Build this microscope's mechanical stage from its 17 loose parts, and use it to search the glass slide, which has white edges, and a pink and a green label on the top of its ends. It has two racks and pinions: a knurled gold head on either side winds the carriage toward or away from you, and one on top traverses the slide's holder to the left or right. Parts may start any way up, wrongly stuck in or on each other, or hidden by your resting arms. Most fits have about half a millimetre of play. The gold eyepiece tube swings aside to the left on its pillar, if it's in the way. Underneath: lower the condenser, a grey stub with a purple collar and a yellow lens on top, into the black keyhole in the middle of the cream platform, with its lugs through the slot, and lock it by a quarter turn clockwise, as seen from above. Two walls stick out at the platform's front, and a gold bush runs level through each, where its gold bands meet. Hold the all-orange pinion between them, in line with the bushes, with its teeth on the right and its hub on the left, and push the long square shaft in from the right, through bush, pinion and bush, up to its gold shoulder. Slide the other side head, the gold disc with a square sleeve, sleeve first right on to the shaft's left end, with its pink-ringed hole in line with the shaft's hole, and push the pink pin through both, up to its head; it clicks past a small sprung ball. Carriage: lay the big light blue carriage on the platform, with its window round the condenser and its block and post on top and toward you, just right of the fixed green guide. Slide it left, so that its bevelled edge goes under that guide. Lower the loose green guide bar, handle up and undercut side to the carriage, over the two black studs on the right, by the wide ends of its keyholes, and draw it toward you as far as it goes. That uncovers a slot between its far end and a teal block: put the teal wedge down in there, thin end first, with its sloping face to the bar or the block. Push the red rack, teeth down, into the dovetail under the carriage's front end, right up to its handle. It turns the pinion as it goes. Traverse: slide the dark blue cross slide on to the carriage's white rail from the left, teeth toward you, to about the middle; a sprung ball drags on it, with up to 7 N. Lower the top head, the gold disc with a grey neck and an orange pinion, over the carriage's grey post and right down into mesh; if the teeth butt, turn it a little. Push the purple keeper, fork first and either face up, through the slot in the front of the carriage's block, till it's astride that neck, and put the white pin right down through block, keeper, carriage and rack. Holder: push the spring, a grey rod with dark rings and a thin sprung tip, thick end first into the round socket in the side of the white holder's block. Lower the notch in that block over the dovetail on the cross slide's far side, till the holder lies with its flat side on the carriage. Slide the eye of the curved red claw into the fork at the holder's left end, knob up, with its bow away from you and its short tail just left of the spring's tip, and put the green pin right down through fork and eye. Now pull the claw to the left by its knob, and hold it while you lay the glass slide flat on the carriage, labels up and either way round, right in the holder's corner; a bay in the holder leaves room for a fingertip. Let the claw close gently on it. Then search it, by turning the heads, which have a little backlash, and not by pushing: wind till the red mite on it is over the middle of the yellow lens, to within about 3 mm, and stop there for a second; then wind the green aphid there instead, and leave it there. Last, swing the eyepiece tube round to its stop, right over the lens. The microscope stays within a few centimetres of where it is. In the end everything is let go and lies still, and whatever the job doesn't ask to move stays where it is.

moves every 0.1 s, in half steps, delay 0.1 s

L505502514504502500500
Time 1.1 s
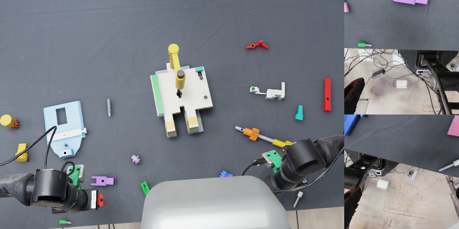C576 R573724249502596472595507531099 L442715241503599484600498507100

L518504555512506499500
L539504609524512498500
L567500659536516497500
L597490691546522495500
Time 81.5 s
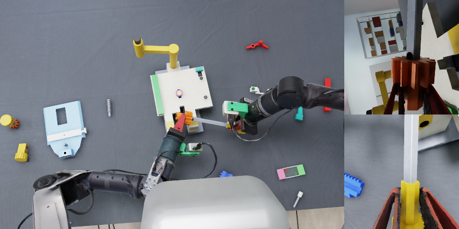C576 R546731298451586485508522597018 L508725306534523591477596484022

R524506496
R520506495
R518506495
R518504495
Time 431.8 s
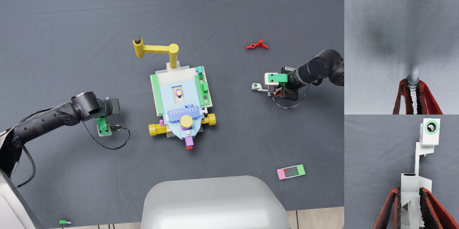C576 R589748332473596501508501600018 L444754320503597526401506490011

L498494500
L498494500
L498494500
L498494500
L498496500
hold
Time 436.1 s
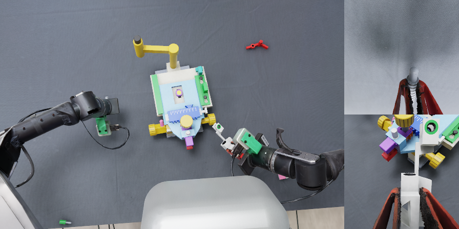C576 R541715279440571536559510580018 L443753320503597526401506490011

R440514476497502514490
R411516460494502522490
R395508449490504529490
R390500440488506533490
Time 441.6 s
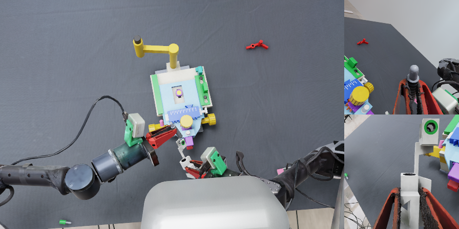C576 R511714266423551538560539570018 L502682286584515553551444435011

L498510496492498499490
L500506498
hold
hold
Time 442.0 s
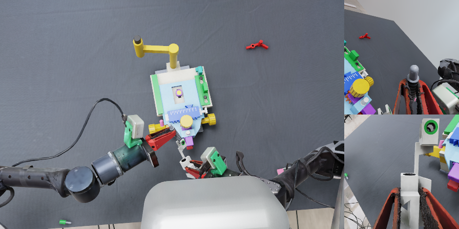C576 R511714266423551538560539570018 L501684286583518553552440439011

hold
L502510500494498502490
L506530502478492502490
L512552499461486507490
L519570483451484511490
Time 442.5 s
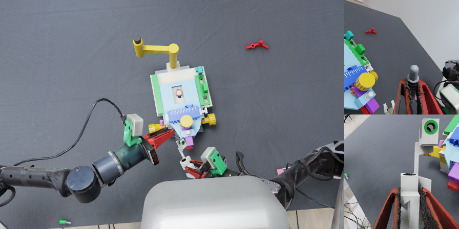C576 R511714266423551538560539570018 L500689287579526556557435449011

L520572469451486515490
L518564465459492515490
L516540471473498512490
L511514485490500505490
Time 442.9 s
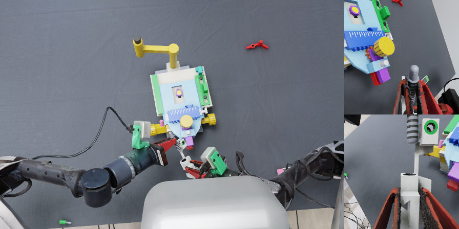C576 R511714266423551538560539569018 L502704283569553550569430479011

L506500496
L502496500
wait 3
L504502494
L509512483500498500490
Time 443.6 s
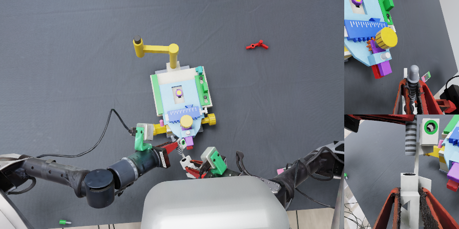C576 R511714266423551538560539570018 L503704282568554550569431480011

L512516479
L511514481
L507506492
hold
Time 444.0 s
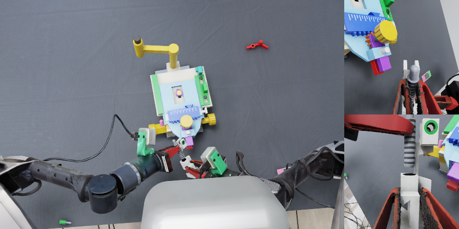C576 R511714266423551538560539570018 L504706280568554550569431480011

hold
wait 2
L500504496500498500507
L500506496
L505506492
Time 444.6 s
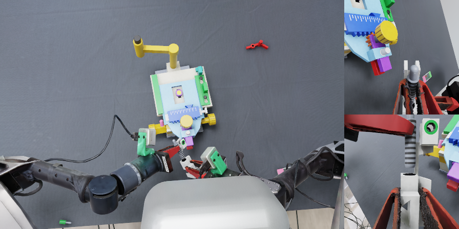C576 R511714266423551538560539570018 L504706279567554551570431481011

L504504494500502500500
L502504494
L502504494
L502504494
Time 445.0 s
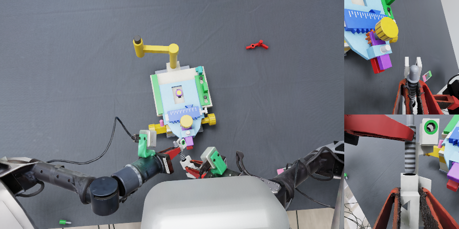C576 R511714266423551538560539570018 L504707279567554551570431481011

L502502494
L502502496
L504502496
L504504494
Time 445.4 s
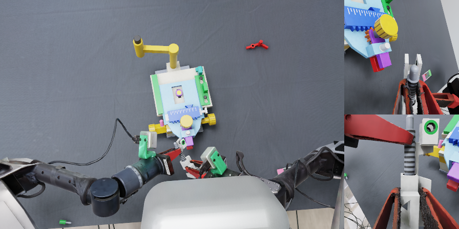C576 R511714266423551538560539570018 L505708278568554551569430481011

L504504494
L502504494
L502502496
hold
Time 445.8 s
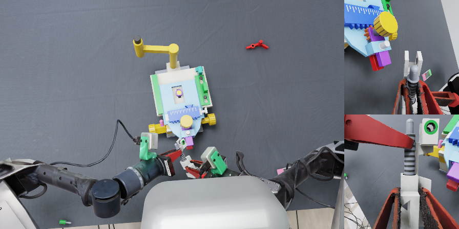C576 R511714266423551538560539569018 L505708277568554550569430481011

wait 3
L502502496500500500508
L502504496
L504504494
L504504496
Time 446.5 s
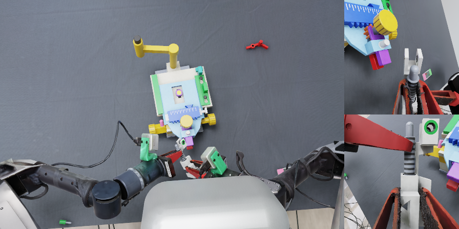C576 R511714266423551538560539569018 L506709277568554551569431481011

L504502496
L504502496
L504502494
L504504494
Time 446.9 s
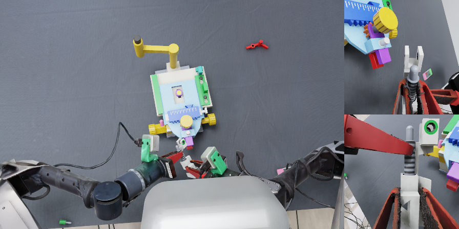C576 R511714266423551538560539569018 L506709276567554551570431481011

L504502494
L502502496
L502502496
L504504496
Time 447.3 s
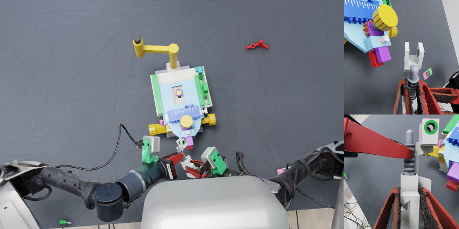C576 R511714266423551538560539569018 L507710275567554551570431481011

L504504494
L502502494
L502502496
hold
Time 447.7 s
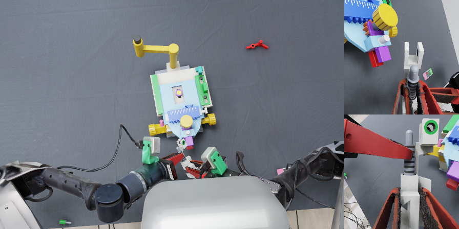C576 R511715266423552538560539569018 L507710275567554551570431481011

hold
hold
L502500498500502500514
L502500498500502500507
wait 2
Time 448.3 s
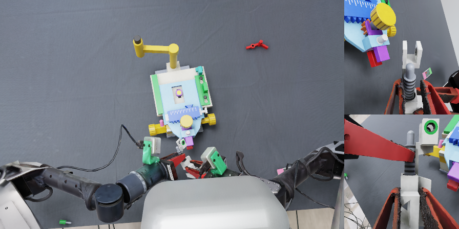C576 R511714266423551538560539569018 L507710275568553551569431480020

hold
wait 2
L490494495
L483488491
L477484486
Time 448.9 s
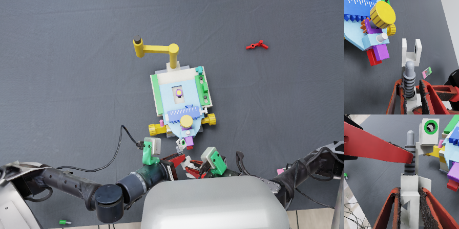C576 R511714266423551538560539569018 L507710274568553550569431480019

L473482488500496500500
L473480490
L480488497
L484484499
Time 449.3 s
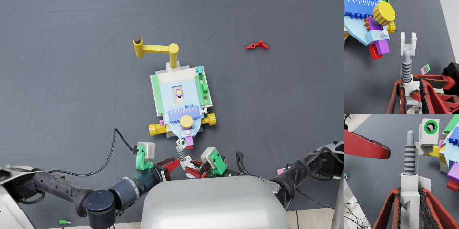C576 R511714266423551538560539569018 L503707271568553550569430480019

L486476495
L484468495
L486476501
L492476503
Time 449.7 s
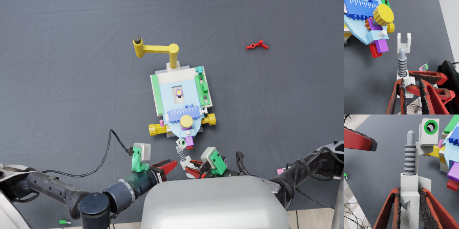C576 R511714266423551538560539569018 L501703269568553550569430480019

L496472504
L500464504
L500470504
L500482502
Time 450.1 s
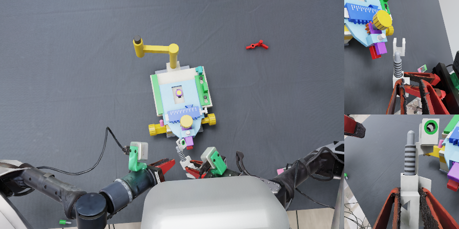C576 R511714266423551538560539569018 L500698270567554550569431481019

L500492502
hold
hold
hold
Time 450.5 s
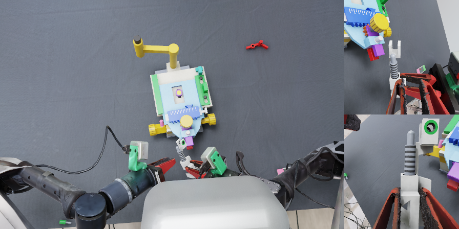C576 R511714266423551538560539569018 L500697270568553551569431481019

hold
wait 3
R498502504502498496490
R491504515505492486490
R482504529512484475490
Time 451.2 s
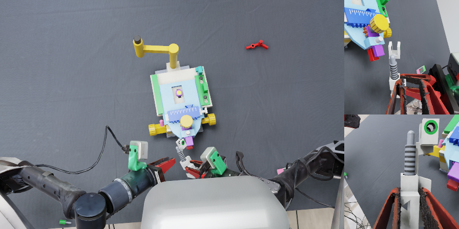C576 R511715266424554536560537571018 L500697270567553551569431481019

R477498541516480471490
R479492539516480473490
R486490529511486481490
R491492515507496492490
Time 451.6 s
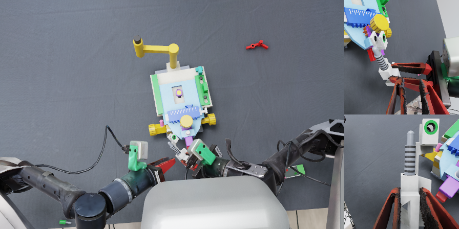C576 R508715272430564532556520580018 L500697270567553551569431481019

R496498506
hold
hold
hold
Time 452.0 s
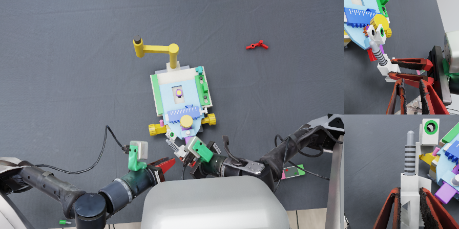C576 R507714273431565533556518581018 L500697270567553551569431481019

R502504504500498498490
R513506513503494490490
R526508526507488480490
R541502545512484473490
R550496558512482469490
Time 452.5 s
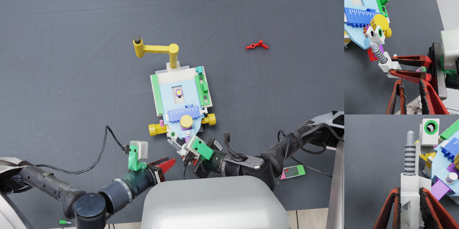C576 R511717275436571530551509586018 L500697270567553551569431481019

R560486564510482467490
R564474567508484468490
R562460562506486474490
R558452556503488480490
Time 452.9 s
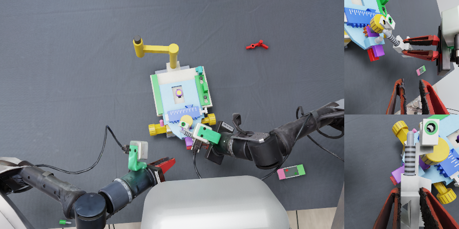C576 R522715286450582526537494593018 L500697270567553551569431481019

R551446548501490486490
R541448539501492490490
R530454530500494494490
R519470517
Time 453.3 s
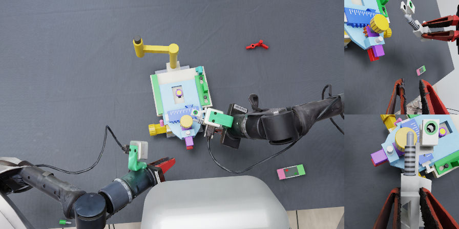C576 R531706293457587522527490596018 L500697270567553551569431481019

R507484509
R502496502
hold
hold
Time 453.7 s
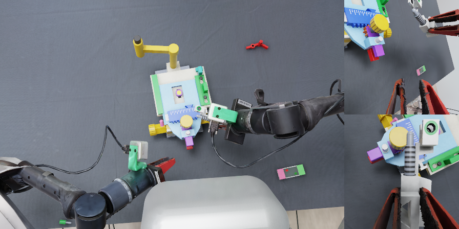C576 R533703295457588522527489596018 L500697270567553551569431481019

hold
R498500506500498500490
R488510521498494494490
R475522538499488490490
R461532547497480486490
R450544551493476483490
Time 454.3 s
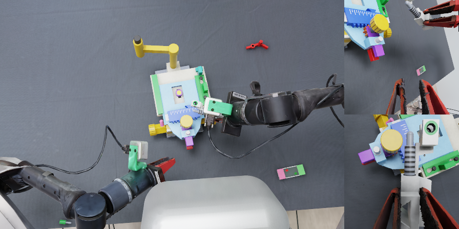C576 R530705301460589519520488597018 L500697270567553551569431481019

R440548552491474483490
R435552544489472483490
R434552533489470485490
R434548523489472489490
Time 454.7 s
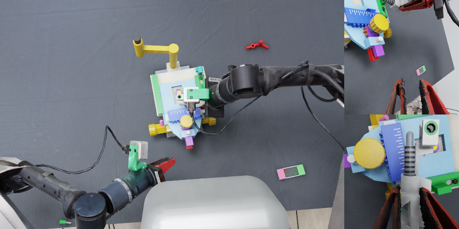C576 R520714312468594508499491600018 L500697270567553551569431481019

R441542514489476491490
R453532507490482493490
R468520500494488498490
R486510497496494498490
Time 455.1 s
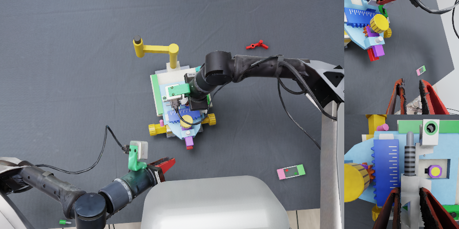C576 R510722316472596498483497598018 L500697270567553551569431481019

R496504496
hold
hold
hold
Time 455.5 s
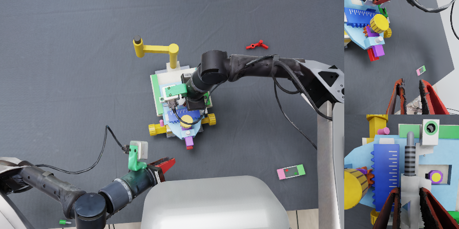C576 R510722316473596497482498598018 L500697270567553551569431481019

hold
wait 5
R500508500
R498520498500502500490
R498522498
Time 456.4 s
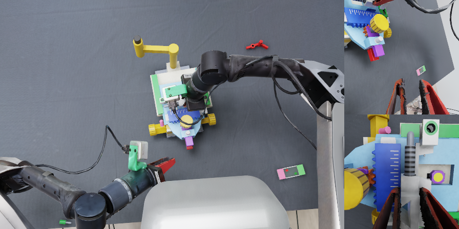C576 R510724315473596496482499598018 L500697270567553551569431481019

R498514498
R498504502
R500498504
hold
